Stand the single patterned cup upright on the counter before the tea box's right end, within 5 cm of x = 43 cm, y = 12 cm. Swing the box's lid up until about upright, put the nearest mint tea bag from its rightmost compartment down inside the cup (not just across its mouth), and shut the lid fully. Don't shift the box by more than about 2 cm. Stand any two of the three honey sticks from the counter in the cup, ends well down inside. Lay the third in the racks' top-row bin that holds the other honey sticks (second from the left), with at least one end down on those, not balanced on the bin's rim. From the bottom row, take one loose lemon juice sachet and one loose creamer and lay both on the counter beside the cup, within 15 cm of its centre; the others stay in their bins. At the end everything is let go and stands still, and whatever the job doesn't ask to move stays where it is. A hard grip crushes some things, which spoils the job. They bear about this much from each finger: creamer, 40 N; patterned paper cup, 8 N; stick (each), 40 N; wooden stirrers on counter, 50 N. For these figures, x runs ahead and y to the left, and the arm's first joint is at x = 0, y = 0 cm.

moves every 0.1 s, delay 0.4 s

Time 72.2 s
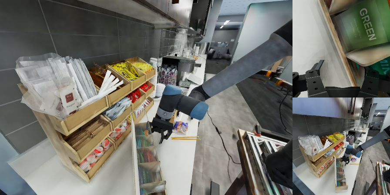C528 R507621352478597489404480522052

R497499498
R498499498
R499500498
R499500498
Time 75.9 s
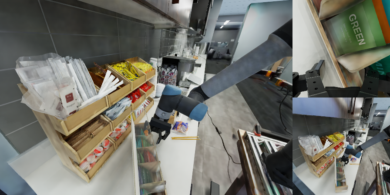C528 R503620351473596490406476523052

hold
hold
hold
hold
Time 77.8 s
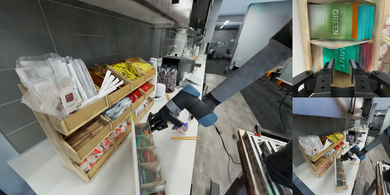C528 R497606355431572489429430488023

R501503501
hold
hold
hold
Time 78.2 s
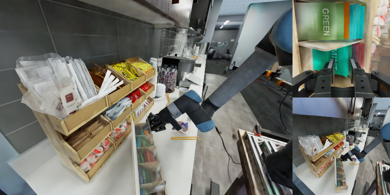C528 R494606355424564488437423490023

hold
R498503499
R495504498
R495506498
R497506499
R499506499
R499504499
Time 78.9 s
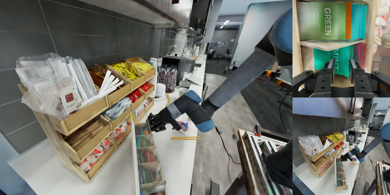C528 R494607355424564488437423490023

R499502499
hold
hold
hold
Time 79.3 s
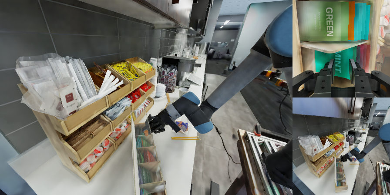C528 R493609355424564488437423490023

R502500500
R504500500
R507500501
R507499501
R507498502
R506498501
R504498501
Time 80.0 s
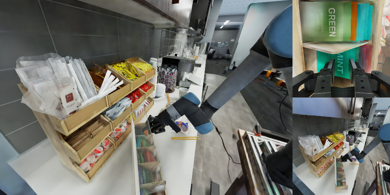C528 R494609355424564488437423490023

R502498501
R501497501
R501497501
hold
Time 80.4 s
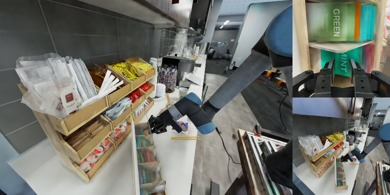C528 R496610355424564488437423490023

hold
hold
hold
R498497500
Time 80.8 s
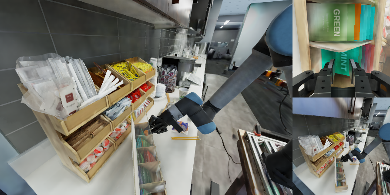C528 R497609355424564488437423490023

R496493499
R492494499
R488497498
R490502498
R494505498
R499507498
R499506498
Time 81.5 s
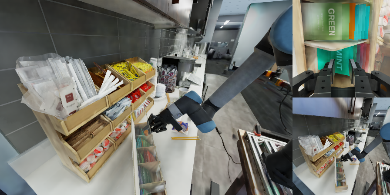C528 R495607355424564488437423490023

R500505498
R500504499
R500504499
R500504499
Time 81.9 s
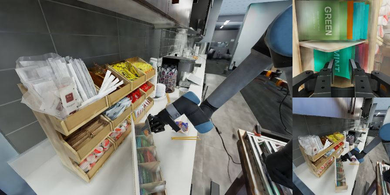C528 R493608355424564488437423490023

R501504499
R502503499
R504503499
R504503500
R504502500
R503501501
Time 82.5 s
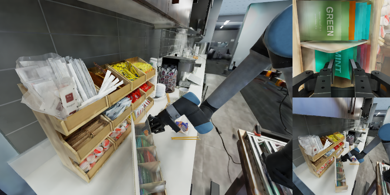C528 R493609355424564488437423489023

R502499500
R501496500
R500494500
R500494500
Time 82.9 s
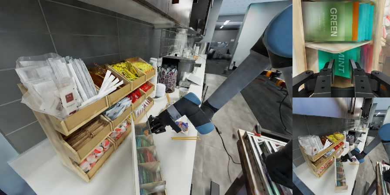C528 R495609355424564488437423490023

R500495500500500496500
R500496500501500492500
R499495500503500483500
R499495499504500477500
